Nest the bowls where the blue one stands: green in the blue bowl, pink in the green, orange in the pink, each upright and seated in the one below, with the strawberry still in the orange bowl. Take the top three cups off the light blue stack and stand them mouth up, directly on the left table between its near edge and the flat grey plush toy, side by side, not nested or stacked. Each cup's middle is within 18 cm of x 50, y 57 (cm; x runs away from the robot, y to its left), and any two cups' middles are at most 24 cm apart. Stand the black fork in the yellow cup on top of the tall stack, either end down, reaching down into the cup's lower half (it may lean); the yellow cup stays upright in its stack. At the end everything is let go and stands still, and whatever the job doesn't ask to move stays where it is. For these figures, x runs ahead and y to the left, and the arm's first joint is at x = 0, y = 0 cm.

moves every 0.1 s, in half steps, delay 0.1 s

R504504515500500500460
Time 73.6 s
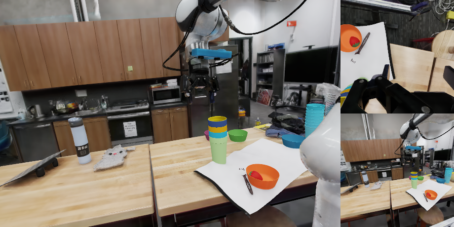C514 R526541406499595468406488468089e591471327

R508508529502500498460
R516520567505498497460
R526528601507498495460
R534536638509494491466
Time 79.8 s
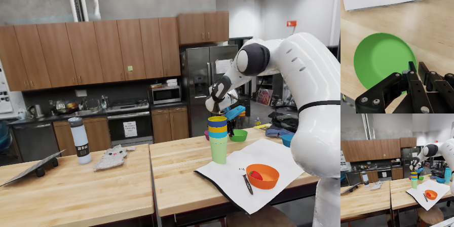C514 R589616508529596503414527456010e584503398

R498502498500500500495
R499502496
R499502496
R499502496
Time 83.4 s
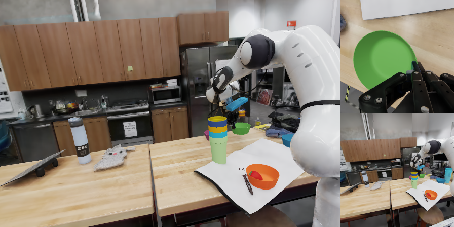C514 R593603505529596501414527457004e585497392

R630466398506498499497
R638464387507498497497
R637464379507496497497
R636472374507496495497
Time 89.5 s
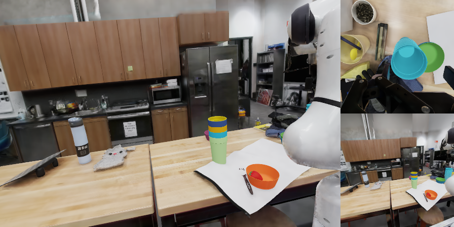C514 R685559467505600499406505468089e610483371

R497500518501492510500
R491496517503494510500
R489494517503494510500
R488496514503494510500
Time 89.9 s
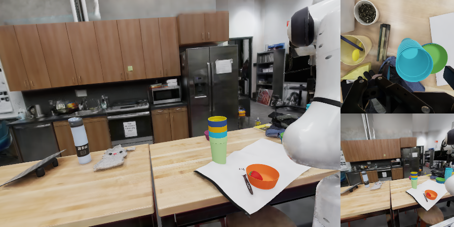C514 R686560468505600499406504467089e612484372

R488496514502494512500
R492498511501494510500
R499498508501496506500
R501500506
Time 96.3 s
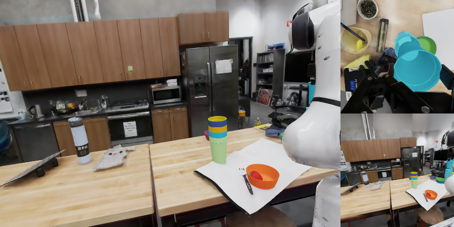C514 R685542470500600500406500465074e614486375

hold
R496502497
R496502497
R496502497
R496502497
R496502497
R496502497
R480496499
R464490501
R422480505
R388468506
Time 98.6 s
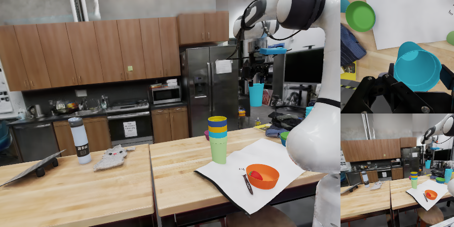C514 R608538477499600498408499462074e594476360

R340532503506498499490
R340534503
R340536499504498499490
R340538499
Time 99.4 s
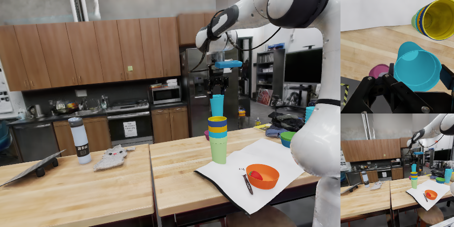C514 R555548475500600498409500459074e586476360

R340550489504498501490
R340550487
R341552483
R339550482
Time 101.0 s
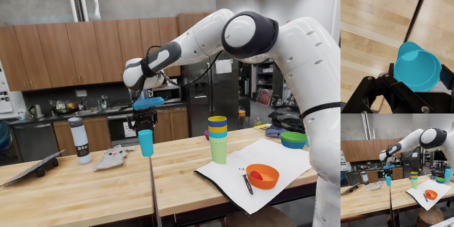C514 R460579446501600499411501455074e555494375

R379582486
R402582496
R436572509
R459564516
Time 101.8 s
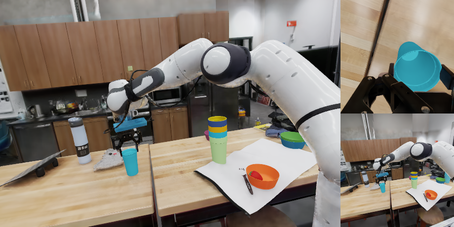C514 R442599441501600498411500455074e542508380

R486508512
R486504512
R486504512
R486506510
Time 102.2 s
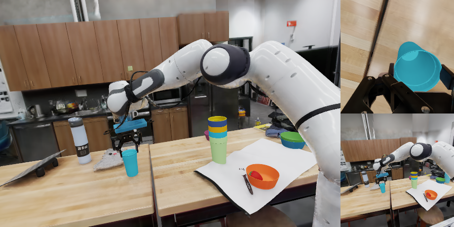C514 R442600441501600498411500455074e542509380

R489506508
R491506505
R495504503
hold
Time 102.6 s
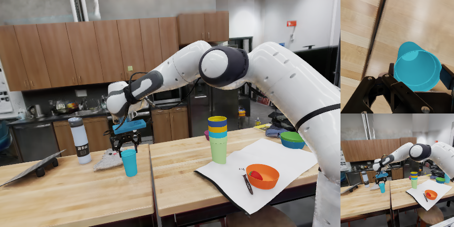C514 R440600442500600500410500455074e541510380

hold
hold
hold
hold
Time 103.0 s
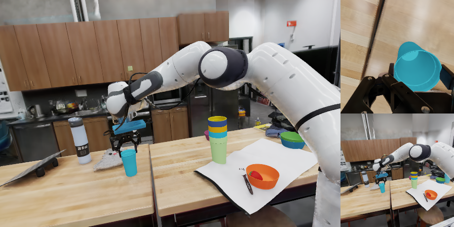C514 R440600443500600500410500456074e541510380

hold
R500500498500500500514
R500500498500500500514
R500500498500500500514
R500500498500500500510
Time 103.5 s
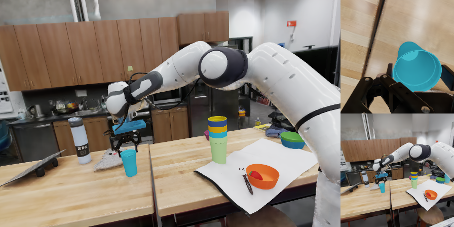C514 R440600443500600500410500456083e541510380

hold
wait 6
R502484498
R502468498
R506448501
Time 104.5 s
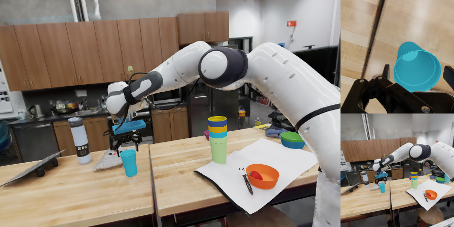C514 R440600443500600500410500456088e541510380

R514432504
R547430521499500496500
R579432540497500492500
R616446563497498490460
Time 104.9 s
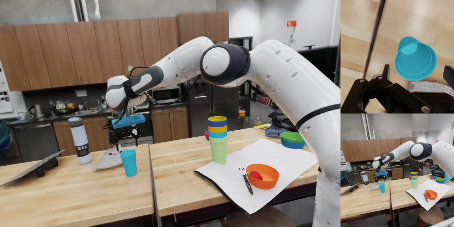C514 R441593445499600502410500456088e542508380

R642460581500496488460
R657476586500496488460
R666488581500496486460
R667498575500496484466
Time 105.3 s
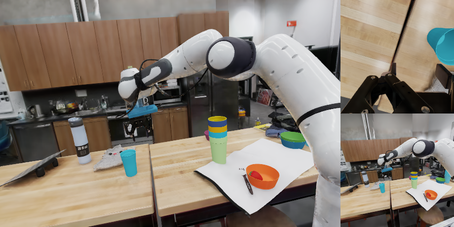C514 R458587460503600504410505458064e549503381

R663504572502494484475
R659510574502494484484
R655514575504494484493
R652516579504494484500
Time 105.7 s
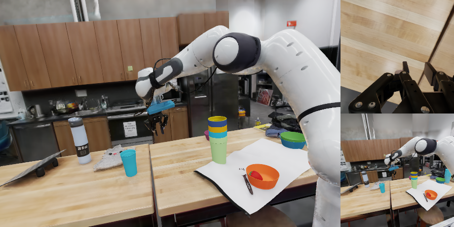C514 R481588474511599506410512458034e555500384

R650520581504494486500
R648520580504492486500
R646520582506492487500
R643522584504492488500
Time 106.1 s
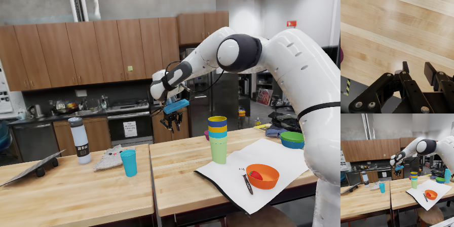C514 R503592488518598509411520459034e561500387

R641524583503494490500
R639528587503494492500
R638532591503494492500
R630534590501494494500
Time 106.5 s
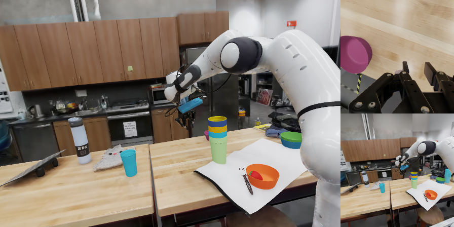C514 R525594501523597512412526459034e566501391

R622534589499494496500
R601530582498494498500
R584530575500494500500
R556530557500494502500
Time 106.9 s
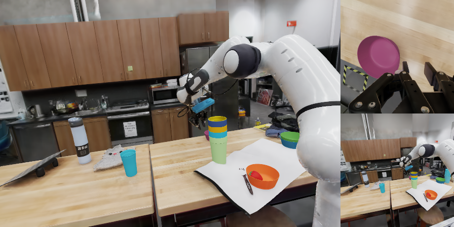C514 R544599512526596512413528460034e570505396

R534528541500494502500
R516520527498494502500
R505512519498494502500
R500506514
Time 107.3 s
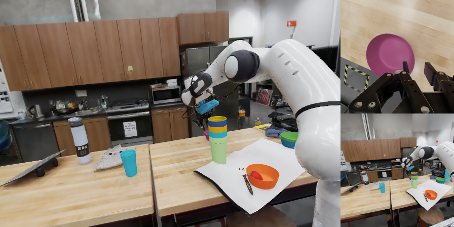C514 R550602517526596512413528459034e572508399

R500502512
R503502510
R503504508
R503504507
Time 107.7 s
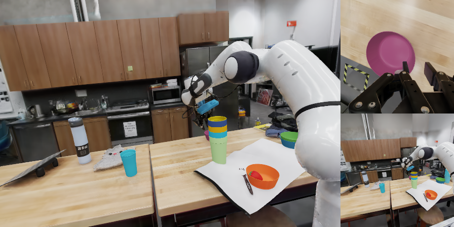C514 R550602518525596513414529458034e572509399

R501506504
R500504500
hold
R497498495
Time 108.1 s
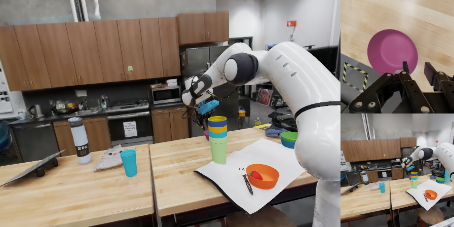C514 R551603519525596513414529457034e572510400

R497498495
R497498493
R499498494
R501500496
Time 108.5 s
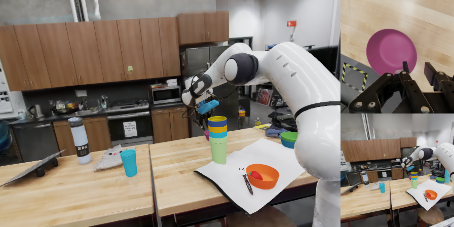C514 R550603519525596513414528457034e572511400

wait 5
R500512498
R500526498
R500544500
R502560502
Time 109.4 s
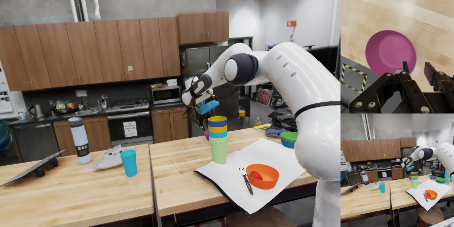C514 R550604518525596512414527457034e572511401

R503564507
R506562511
R508552513506500501500
R508542515506500501500
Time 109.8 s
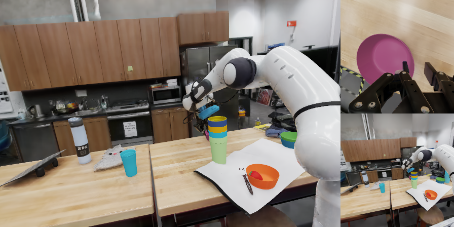C514 R551612518525596509414526456034e572514402

R506528513506500499500
R502516512506500499500
R500508512508500499500
R500504512508500499500
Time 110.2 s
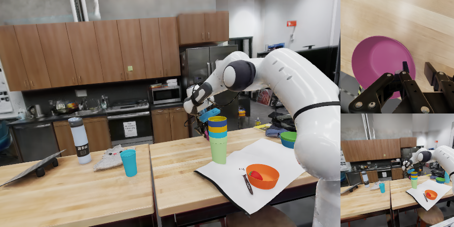C514 R552616518525597509414526456034e572516403

R500504512508500499467
R503504510506500499467
R503504507506502499468
R506506503504502499477
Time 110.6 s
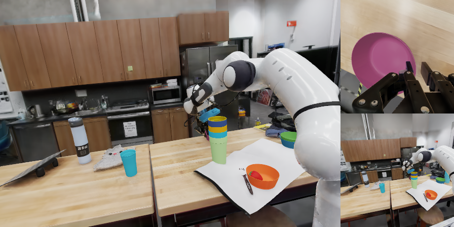C514 R551616519524597511414526456018e572516403

R504504501503502496487
R502502498501500496495
R501502496
R501502496
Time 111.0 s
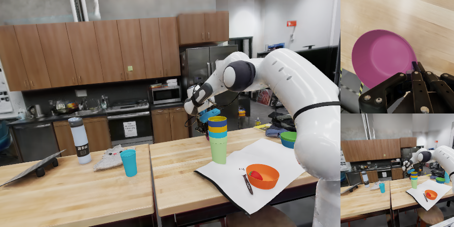C514 R552616520524596512414527457004e572516404

R501502496
hold
hold
hold
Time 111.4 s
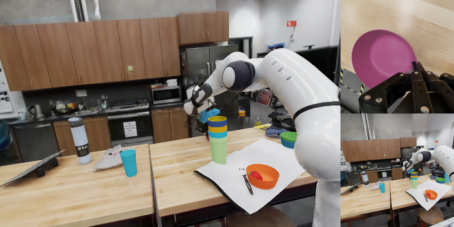C514 R552616520525596512414528457004e572516403

hold
R502490498
R502478498
R502450498
R502424498
R503406496
R501396496
R499412496
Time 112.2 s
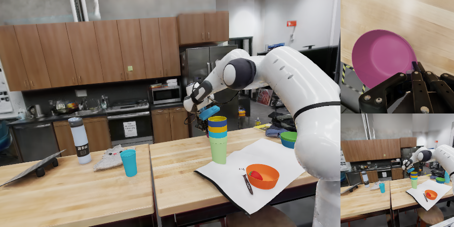C514 R552610520526596513414529458004e572514402

R497430495
R497454495
R497470495
R496478497
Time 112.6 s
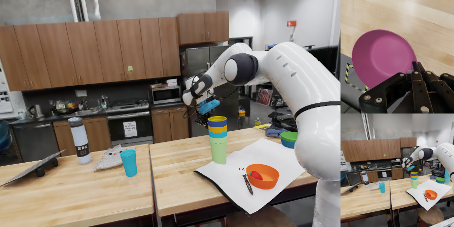C514 R552602520526596513414529459004e572510400

R496478497
R496478497
R496478497
R494480499
R494486499
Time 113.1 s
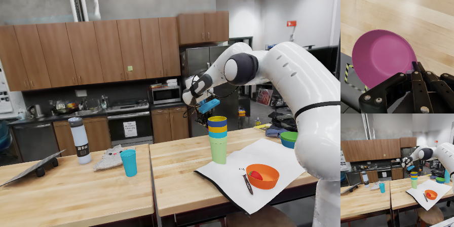C514 R553601520527595513414530458004e572510400

R492492497
R494500497
R496502497
hold
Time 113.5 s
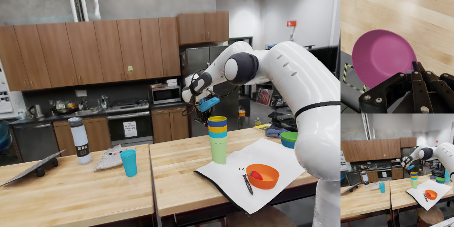C514 R552599520526596512414528457004e572510400

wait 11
R515502492
R528500486
R564496465
R590488449
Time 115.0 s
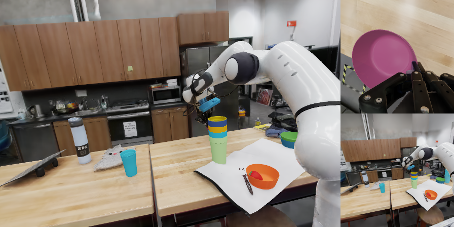C514 R554600519525596511414528457004e574509399

R622480429
R640474413
R652472401
R653474393506498499497
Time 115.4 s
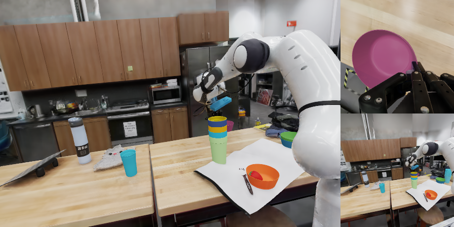C514 R571599512525596510414527457004e580500394

R652476389506498499497
R648478388506496499497
R645478390507496497497
R645480394507496497497
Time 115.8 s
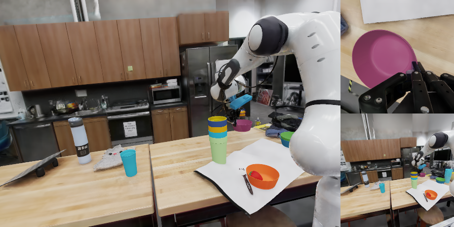C514 R594596499525596510413527458004e588488383

R644482398507496497496
R644484400507496497497
R645488404507496497497
R645492406507496497497
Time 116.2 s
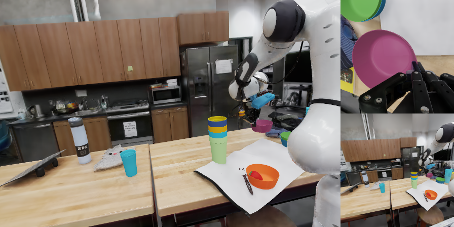C514 R617595485526596510413528458004e594481372

R636498411507494497497
R629506418507494497497
R605516432506494499497
R587524446506496499497
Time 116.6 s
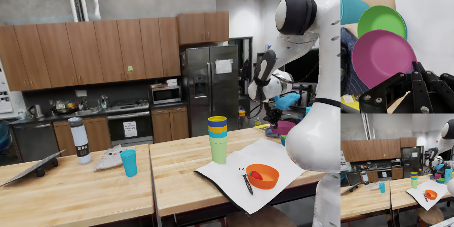C514 R639596472526596510414528458004e598478365

R553536467504496499497
R531544484504496499497
R514544498506496499497
R511544508506496499497
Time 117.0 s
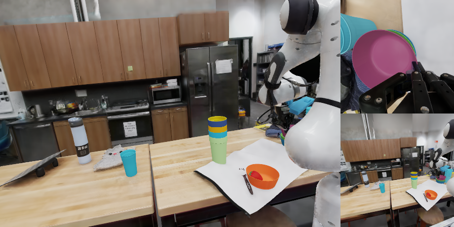C514 R647601466526596511414528458004e600478364

R513540510505496497497
R515534508
R513524508
R513514508505498497497
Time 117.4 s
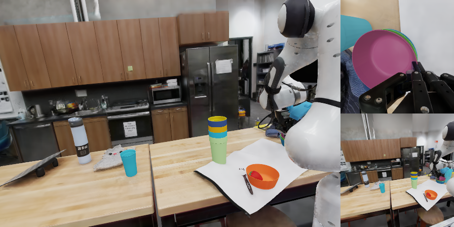C514 R647607466525596511414527457004e601479367

R513506508505498497497
R513502508505498497497
R513500508505498497497
R513500508505498497497
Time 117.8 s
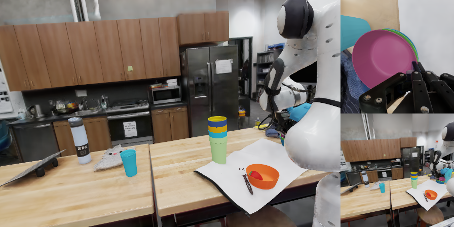C514 R647608466525596511414527457004e601479368

R511502506
R508502503
R504502503
hold
